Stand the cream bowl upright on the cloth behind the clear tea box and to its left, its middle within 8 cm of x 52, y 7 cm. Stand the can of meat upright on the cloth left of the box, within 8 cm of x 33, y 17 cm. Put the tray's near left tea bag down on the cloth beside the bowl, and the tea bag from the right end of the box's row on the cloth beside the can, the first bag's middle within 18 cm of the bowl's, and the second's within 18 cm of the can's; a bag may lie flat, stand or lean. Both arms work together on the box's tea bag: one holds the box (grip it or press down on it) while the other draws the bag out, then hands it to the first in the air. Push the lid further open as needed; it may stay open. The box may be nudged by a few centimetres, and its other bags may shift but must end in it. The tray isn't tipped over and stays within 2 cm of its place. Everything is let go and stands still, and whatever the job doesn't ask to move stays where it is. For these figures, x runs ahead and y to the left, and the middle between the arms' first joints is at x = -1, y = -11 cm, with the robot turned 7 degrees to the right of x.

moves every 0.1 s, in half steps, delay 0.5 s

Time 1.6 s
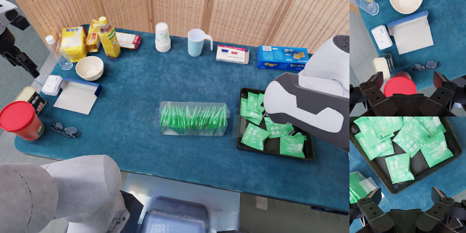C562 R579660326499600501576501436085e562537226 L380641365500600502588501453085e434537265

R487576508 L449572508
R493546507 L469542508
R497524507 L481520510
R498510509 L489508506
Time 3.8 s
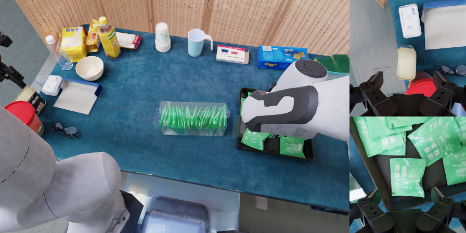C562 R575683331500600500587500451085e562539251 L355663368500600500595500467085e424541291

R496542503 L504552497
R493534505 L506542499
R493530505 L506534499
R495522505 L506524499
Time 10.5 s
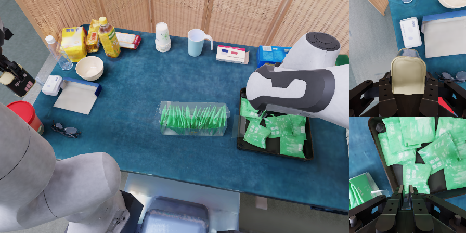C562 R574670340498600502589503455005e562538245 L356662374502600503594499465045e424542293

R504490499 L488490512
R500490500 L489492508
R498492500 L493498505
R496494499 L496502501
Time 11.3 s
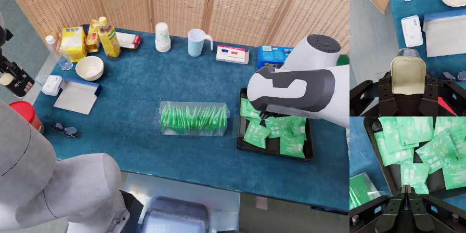C562 R575671340498600502589503454001e562538245 L355661374501600503594500465045e424542294

R501502496
R499502496
R499502496
hold
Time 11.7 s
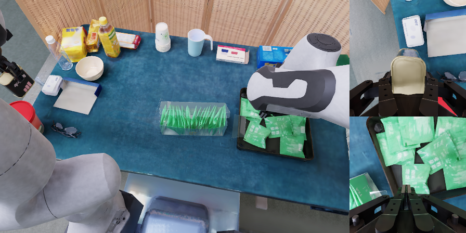C562 R574670340498600503589503454001e562538245 L355662374501600503594500465045e424542294

hold
hold
hold
R502508498500500498540 L513472495
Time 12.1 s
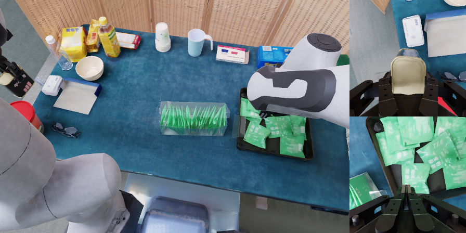C562 R574670340498600502589503454001e562538245 L355662375501600503594500465045e424542295

R503516495500500498540 L523444494
R505522493500500498540 L533416494
R506520497500500498540 L529424494
R508528499500500498540 L544438486504516501490
R510536500501500496540 L559458477504528499490
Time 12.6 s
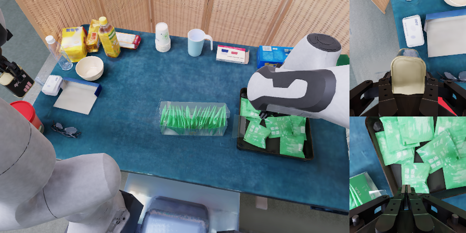C562 R574670339497600502589503454003e562538245 L355662374501600502594500465045e424542294

R513540502501500496540 L582482468502538500490
R513542502501498496536 L600496461502544500490
R514538501501498496528 L606504460502544500490
R515536503503498495519 L608504457504544499490
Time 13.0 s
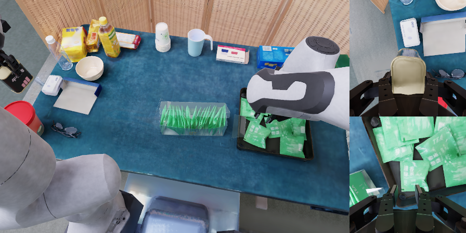C562 R574672337497600500589503454035e562538245 L358653375501600501594500465045e426540290

R515536503504498497510 L608504457506544499490
R514536501 L604502458508544500490
R514536501 L604502460508546500490
R514536501504498497500 L605502462508546500490
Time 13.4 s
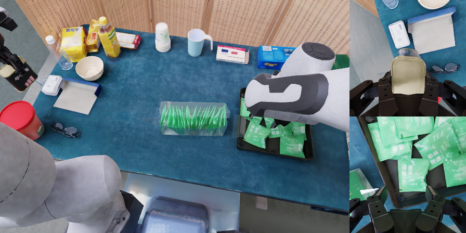C562 R574676336498600499589501454070e562538248 L366650373500600500588500452045e428538283

R513534504 L603504464508546500490
R513534504 L601504465511544502490
R513534504502500498500 L601504465511544502490
R513534504 L599504463511544502490
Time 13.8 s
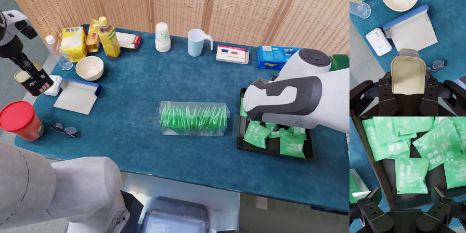C562 R575680335499600499589501454085e562539251 L381652368502600498577497436045e431537274

R513532506 L601504463510546500490
R511532506 L601506465510546500490
R511532506 L599506465510546500490
R509532506 L599506465511544502490
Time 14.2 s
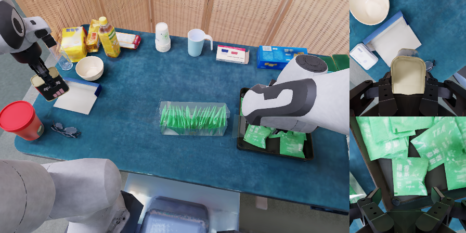C562 R576684334499600498589500454085e562540253 L396653363502600497563496423045e434537266

R510530508 L597506465511544502490
R510530508 L597506465511544502490
R508532509 L595510466510550500490
R508534509 L595514466508556500490
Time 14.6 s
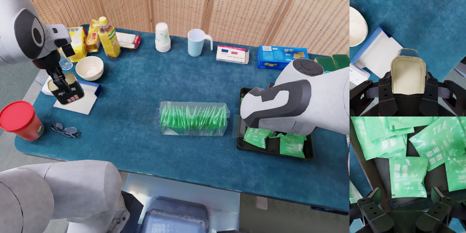C562 R576687333500600497589499454085e562541256 L410654359502600496547496412045e435538257

R508528509 L569512475508544499490
R506528509 L559532479510540498490
R504526511 L552552482510540498490
R504524511 L548562483508538499490
